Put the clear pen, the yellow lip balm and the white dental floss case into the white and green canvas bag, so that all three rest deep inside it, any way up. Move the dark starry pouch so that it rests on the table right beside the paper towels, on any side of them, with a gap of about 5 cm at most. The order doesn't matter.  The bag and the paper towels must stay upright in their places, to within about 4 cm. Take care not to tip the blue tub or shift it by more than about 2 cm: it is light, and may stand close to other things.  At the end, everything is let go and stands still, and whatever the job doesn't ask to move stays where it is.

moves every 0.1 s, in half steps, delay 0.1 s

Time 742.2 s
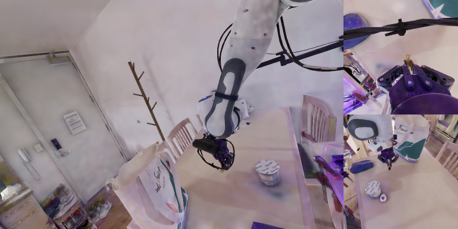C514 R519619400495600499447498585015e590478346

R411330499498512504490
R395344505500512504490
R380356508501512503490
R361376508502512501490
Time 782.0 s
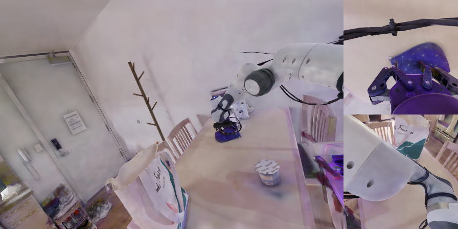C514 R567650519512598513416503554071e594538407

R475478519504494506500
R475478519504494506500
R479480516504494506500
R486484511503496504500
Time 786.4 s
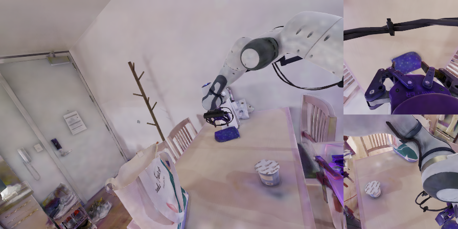C514 R553621504507599515415498553086e591510394

R503492499
R502496501
R503496504
R500496504
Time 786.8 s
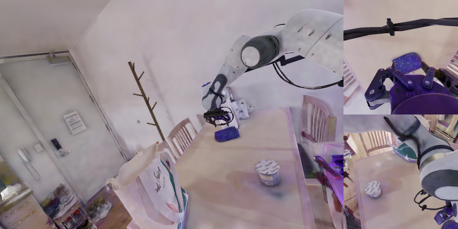C514 R553621504507599515415498553086e591509393

R500496504
R500496504
R500496504
R500498504
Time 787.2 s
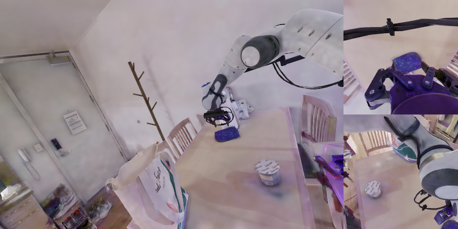C514 R553620504508599515415499552086e591509393

R500498504
hold
hold
hold
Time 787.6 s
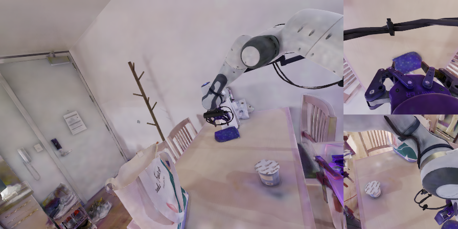C514 R553620504509598515415499552086e591509393

R499504502
R499504502
R499504502
R499504502
R499504502
R499504502
R499504502
R499504502
hold
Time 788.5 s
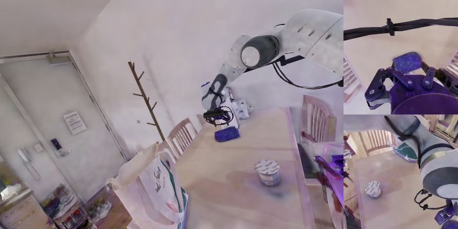C514 R553620504509599515415500552086e591509393

hold
hold
hold
hold
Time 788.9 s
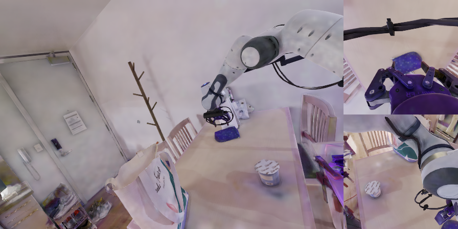C514 R553620504509599515415500552086e591509393

done
